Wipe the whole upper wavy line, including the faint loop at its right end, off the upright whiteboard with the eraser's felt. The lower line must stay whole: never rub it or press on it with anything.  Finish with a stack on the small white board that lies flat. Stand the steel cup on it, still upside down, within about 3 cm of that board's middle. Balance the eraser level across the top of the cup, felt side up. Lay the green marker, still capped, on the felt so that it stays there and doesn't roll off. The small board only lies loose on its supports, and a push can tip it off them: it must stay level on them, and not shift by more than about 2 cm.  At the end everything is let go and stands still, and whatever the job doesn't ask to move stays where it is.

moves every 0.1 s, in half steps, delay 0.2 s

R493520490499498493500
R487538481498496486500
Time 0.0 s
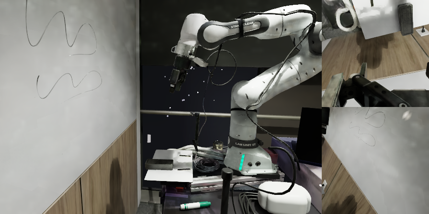C512 R517534484476597506462497407089e650473451

R479560470495494478500
R471572462493494472500
R463578456491494472500
R457576456491494472500
R453574454491494472500
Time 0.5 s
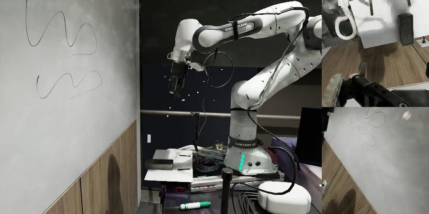C512 R517542481487599504465499406089e643467453

R450572455492496470500
R449572454492496470500
R449572452492496470500
R449574452491496472500
R449576452491496472500
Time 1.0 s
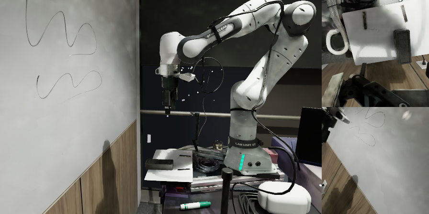C512 R512557474505600500469502405089e623455458

R450578455490496469500
R450578457490494469500
R450580461489494466500
R451582464488494464500
R455584468487494461500
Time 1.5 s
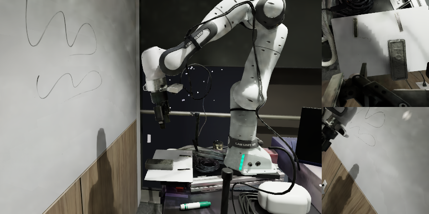C512 R507572468524597497474503403089e597450463

R459584470486492458500
R461580475486492458500
R464570479487492461500
R468556483489492466500
R473544487491492472500
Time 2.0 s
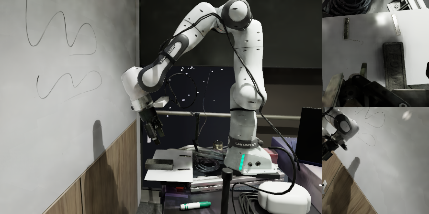C512 R502588464545589493479504402089e568454466

R476532491491494476500
R479524493494494480500
R482516496495494482500
R486510498495494487500
R487508499497494488500
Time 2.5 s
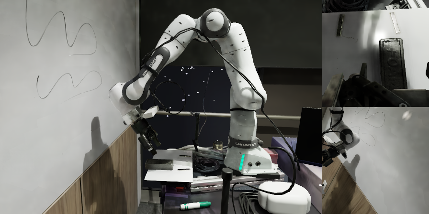C512 R499597463559581491482502402089e550462469

R489506499497494488500
R491506500499494488500
R491504500498494490500
R490504502498494490500
R492498503499496493500
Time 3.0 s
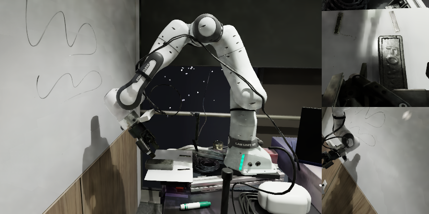C512 R498601462564577490483501401089e544467469

R494494504500496496500
R497492503
R497490503
R498488504
R498488504
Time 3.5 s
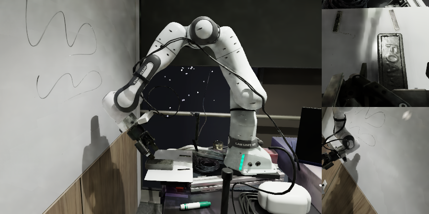C512 R497602462565575489483501401089e541469470

R498490504
R497494501
hold
hold
hold
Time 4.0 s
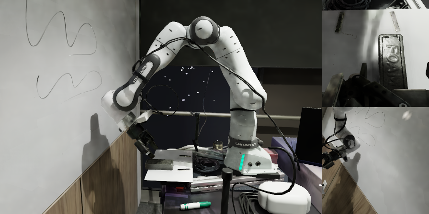C512 R497601463566574490484501401089e541469470

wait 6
R508520502
R515536500
R517540501
R518546499
R515544500
R513538500
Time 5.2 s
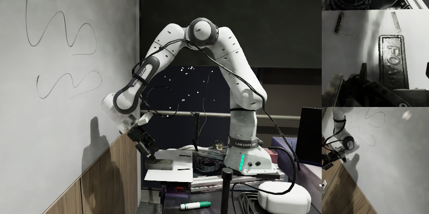C512 R498604462568573491485501401089e540470470

R513532500
R511528501501502507500
R511526501501500507500
R511524501
R511524501
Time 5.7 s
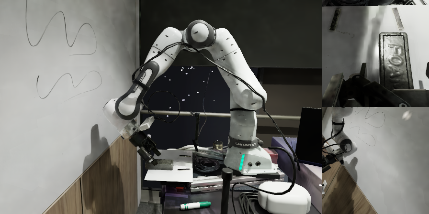C512 R500609462568573491485501401089e538472470

R509522500
R507518499
R506514501
R504512500
R504510502
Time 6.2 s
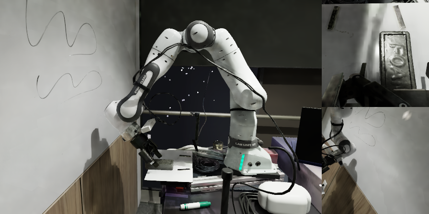C512 R502611462568573491485501401089e537472470

R502510501500502504460
R502510501500502504460
R504508500500502504460
R504504500501500503460
R504500502499500502460
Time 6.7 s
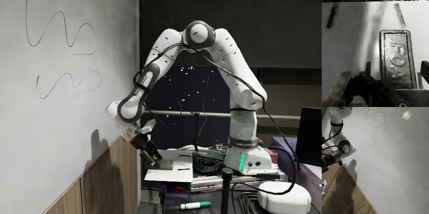C512 R502612462567574491485501401071e537472470

R502496501499500502460
R500494500500500500460
R500494500500500500460
R500494500500500500460
R500494500500500500460
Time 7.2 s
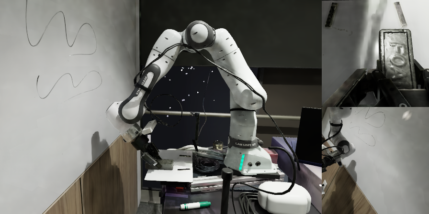C512 R502613462566574491485501401047e537472470

R500496500
R502496501
hold
hold
hold
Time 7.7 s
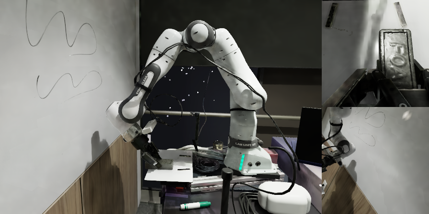C512 R502613462566574491485501401047e538472470

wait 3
R503472499503500503490
R505444498503498508490
R501400494511492518490
R494364489516488527490
R483352483523484537490
R477352478527482541490
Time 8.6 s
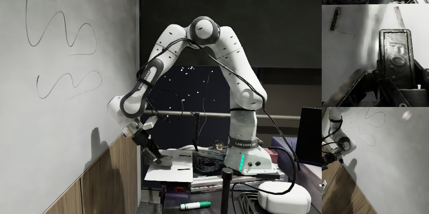C512 R501606462563578493487502401047e544467469

R471364478530482545490
R466378478531484547490
R459388479530484549490
R456394480528484548490
R454394481528484548490
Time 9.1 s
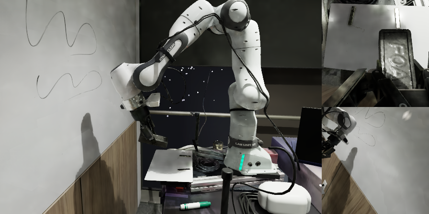C512 R494580458540591512497514401047e568454463

R452392480528484548490
R448390480528484548490
R445386481528484548490
R441382484526484549490
R440378487526484549490
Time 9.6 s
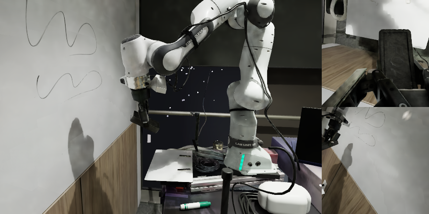C512 R485559455510594531503531405047e587450460

R435370492526482549490
R434366496526482548490
R429360500525484547490
R425358505523484546490
R420354511522486543490
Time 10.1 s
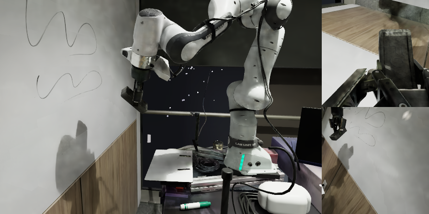C512 R475535454478586546503547412047e601450460

R415354516521486541490
R414354524518488537490
R411356529517488534490
R411358536517490530490
R409358539516488527490
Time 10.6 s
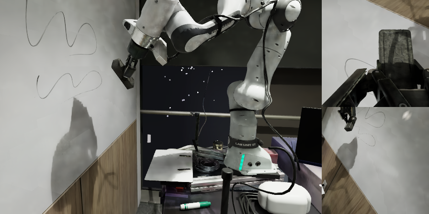C512 R463508457452570553497559419047e608451459

R407358543515488525490
R406358547515488525490
R408370555514490522490
R407386563513490519490
R414416570510492516490
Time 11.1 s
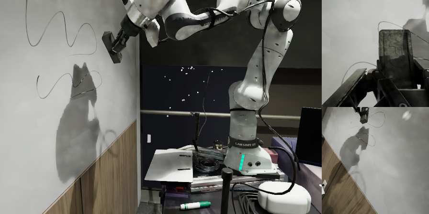C512 R451482466437555555491565425047e608451459

R422438578508492510490
R438466557506494507490
R445480561505496504490
R452488566
R454492580
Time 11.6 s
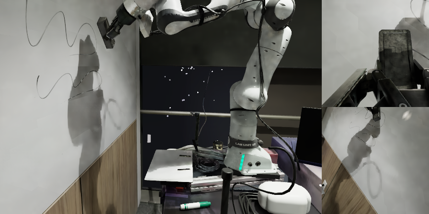C512 R443468479431547555488568427047e605450460

R453494591
R454498593
R456500585
R459500565
R458498553
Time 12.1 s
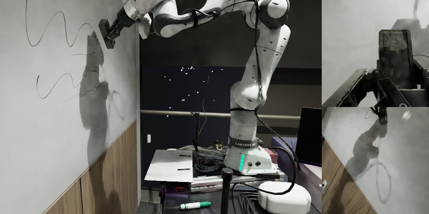C512 R440468494430546555487568428047e603450461

R456496542
R456496537
R458498533
R460498530
R461498522
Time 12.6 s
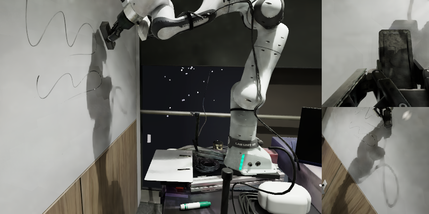C512 R438468503430545556487568428047e600450463

R457498516
R455498512
R451498510
R448498511
R453498511
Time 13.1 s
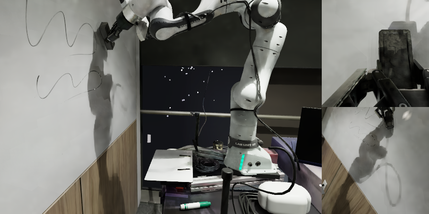C512 R437468506430545556487569428047e598449464

R458498509
R463498509
R466498506
R471500506
R479500503
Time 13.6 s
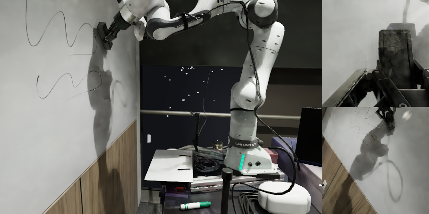C512 R434468507430545556488569429047e596449464

R487500500
R487500500
R487500500
R485500500
R487500500
R487500500
R487500500
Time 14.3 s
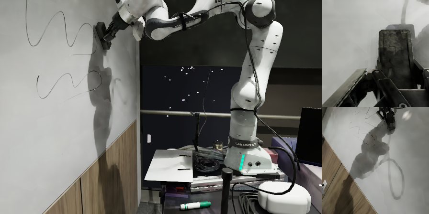C512 R432468507430545555488569429047e594449464

R487500500
R487500500
R487500500
R484506477
R484510453
R482514425
R477520397
R479520389
R479520389
R481520394
R482518401
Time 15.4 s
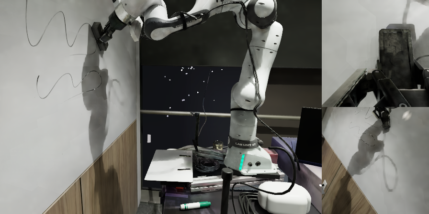C512 R430470495429546554490569428047e593449462

R484522402
R483524404
R484526407
R484524407
R485522405
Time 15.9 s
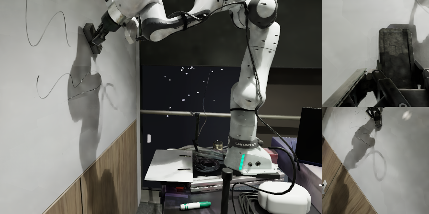C512 R427475477429546553490568428047e590450461

R484520407
R484516407
R484514407
R483510408
R484508407503504503490
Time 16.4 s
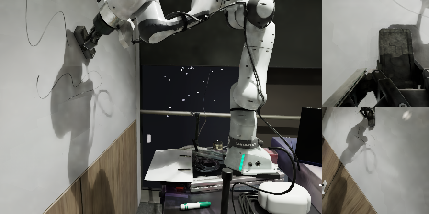C512 R425480460429547553491568427047e585450459

R483508404503504503490
R484508407503504503490
R483496408503506503490
R484484411502506505490
R488444431504506506490
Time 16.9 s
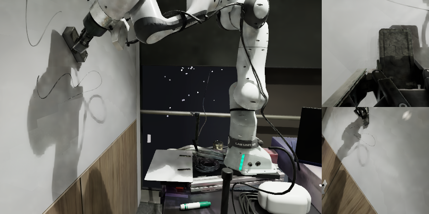C512 R422484442430548552492568427047e578451457

R492412450504506506490
R496386471504506506490
R498372481505504504490
R496382471
R493400457
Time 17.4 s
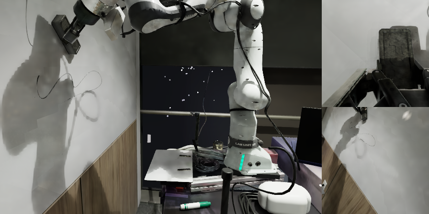C512 R420474431430547553490568427047e571453455

R491448434
R486488416
R485514409
R484524407
R483528404
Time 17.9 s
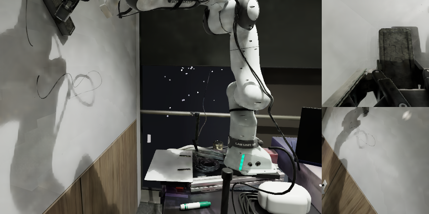C512 R419462423430547553490568427047e565456453

R482526406502504505490
R482528406502504505490
R482530406502504505490
R482530410501504507490
R482534410499504506490
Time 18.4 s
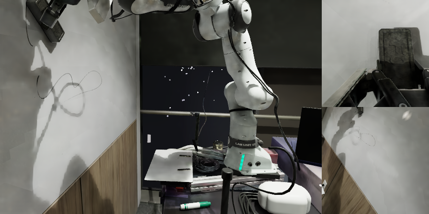C512 R417470406430548553492569428047e555462446

R483538413499504506490
R483540417501506507490
R499534422501506507490
R515528425503504508490
R545514441500506509490
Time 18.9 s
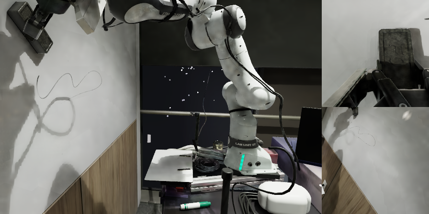C512 R414479391430548553492568428047e548469437

R574500459502510510490
R593500486499516513490
R603510506498520514490
R606526529495522515490
R606538547495524515490
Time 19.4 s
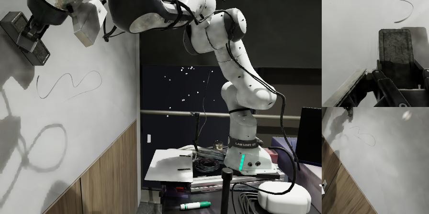C512 R419487381431549553491566426047e547472433

R603542559495524515490
R600544569495526515490
R601546573495526515490
R599544572495526515490
R601544573495526515490
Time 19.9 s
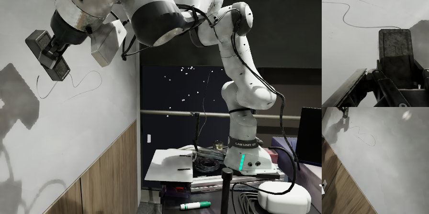C512 R430498384435550557479561423047e553466437

R600544575494526517490
R598540574494526517490
R598540574494526517490
R596542573494526517490
R594540572494524517490
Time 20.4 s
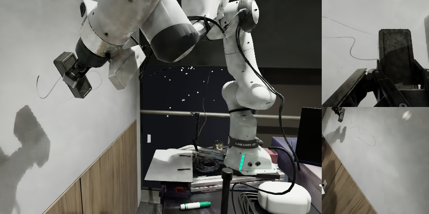C512 R441510392441551562466554423047e559461441

R592542573494524517490
R592542573492524516490
R588540572492524516490
R588540572492522518490
R587542569492522518490
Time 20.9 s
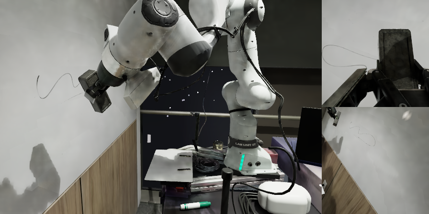C512 R453522400447552567453548426047e565458443

R583542567492522518490
R583544567490522517490
R581544568490522517490
R579542568490520517490
R579544568490520517490
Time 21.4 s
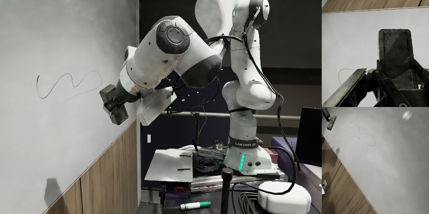C512 R465534408454554571440540431047e570455446

R581544568489520519490
R579542568490520517490
R579542568490522517490
R578544569490522517490
R576544569490522517490
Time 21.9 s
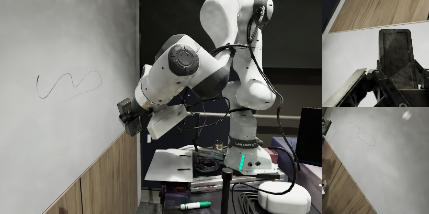C512 R476546416460557572430532436047e574454447

R576544569490522517490
R578544569489522519490
R576542569489520519490
R576544569490520517490
R577544571490522517490
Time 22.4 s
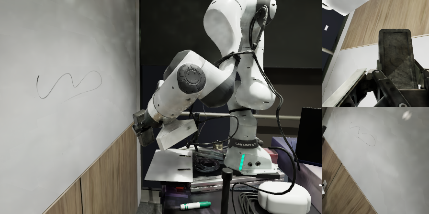C512 R486559423466560573421524444047e577453449

R575542570490522517490
R574544569490522517490
R572546569490522517490
R571546566492522518490
R566552562492518516490
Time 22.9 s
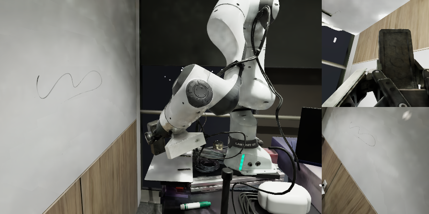C512 R498571431472563572413515453047e580452450

R563558558493516515490
R558560556494514513490
R550564550497512512490
R538564542499510511490
R525552536502506510490
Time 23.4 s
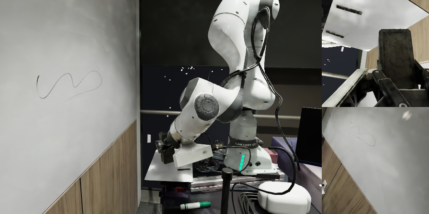C512 R508584437476566571408509461047e580452450

R514548531503502508490
R509540528503502508490
R505534527503500508490
R504524524503500508490
R501518522503500508490
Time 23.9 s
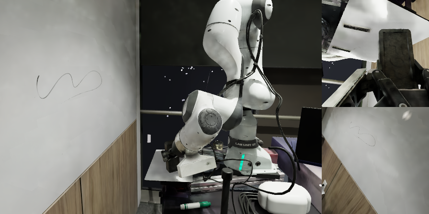C512 R512594440478567571407507464047e573454448

R499512522503500508490
R497510521503498508490
R495506520503498508490
R493508519503498508490
R493508519503500508490
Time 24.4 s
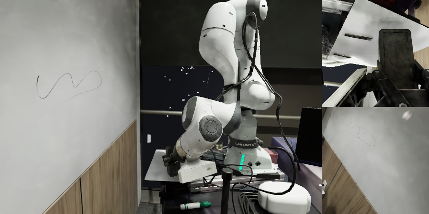C512 R513599440478567571407508464047e569455447

R493506519503500508490
R494502517503500508490
R494498517505500509490
R494494517505498509490
R493492519505498509490
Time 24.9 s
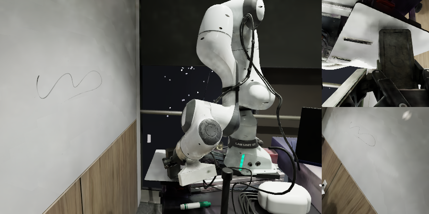C512 R513601440478567571407508464047e566456447

R493490519505498509490
R498490519504500506490
R501492516505500504490
R503492512
R503490508
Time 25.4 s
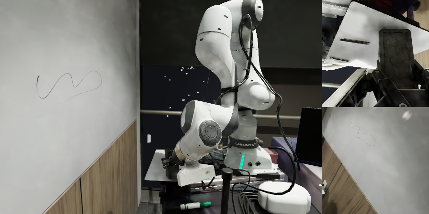C512 R512602441477566571407506464047e565457446

R503490503
R500490500
R500492500
R501492498
R500496500
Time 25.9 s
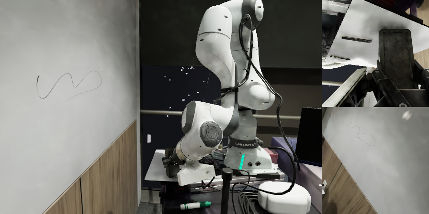C512 R512601443476565572407505464047e566456446

hold
hold
hold
hold
hold
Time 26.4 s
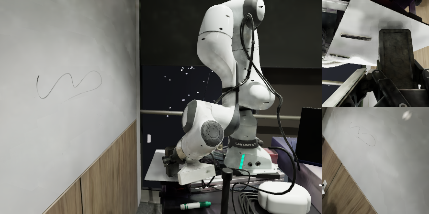C512 R512601443475565572407505464047e567456447

hold
R503504499
R503508499
R503510499
R501512498
R501512498
R501512498
R500512496498500499524
R500512496498500499524
R500512496498500499524
R500512496498500499517
R500510496498500499508
